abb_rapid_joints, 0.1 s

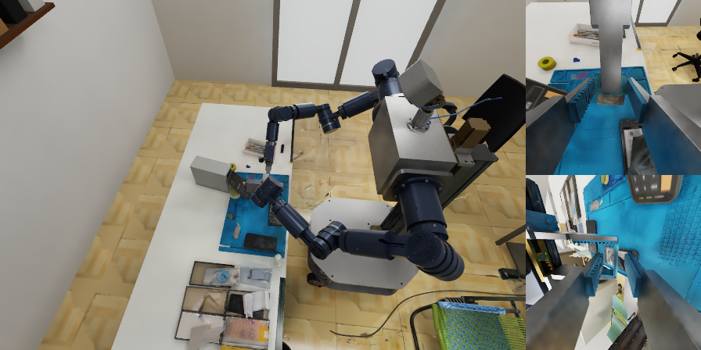R joints 147 -96 54 55 66 -76 -144, 495 -60 126, 2 74 -67, 0 -67 -74, 26. L joints -132 -108 128 -54 -53 66 56, 496 -45 124, -2 -76 -65, -100 2 0, 38. Camera 420 710 1197, 7 -59 -80, -99 -12 -1
T_ROB_R: MoveAbsJ [146.5,-96.0,53.6,55.1,65.9,-75.8,-144.2], vmax, fine, tool0;
T_ROB_R: g_MoveTo 26.1;
T_ROB_L: MoveAbsJ [-132.2,-108.4,128.4,-53.9,-53.2,66.1,56.0], vmax, fine, tool0;
T_ROB_L: g_MoveTo 37.9;

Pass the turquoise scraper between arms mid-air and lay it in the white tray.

T_ROB_R: g_MoveTo 25.9;
T_ROB_L: g_MoveTo 23.2;
